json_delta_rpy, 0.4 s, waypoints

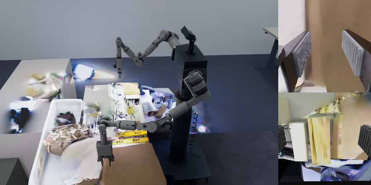R 460 -411 213, 2 -1 -100, 2 -100 1, 81. L 594 475 60, 0 0 -100, -100 6 -1, 38. Camera 495 1561 1365, -9 -82 -56, -99 11 0

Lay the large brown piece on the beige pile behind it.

{"right": {"position": {"x": -0.1, "y": -0.1, "z": -0.1}}, "left": {"position": {"x": -2.6, "y": 1.1, "z": -30.5}, "rotation": {"roll": 0.1, "pitch": 0.4, "yaw": 0.1}, "grip": 0.50}}
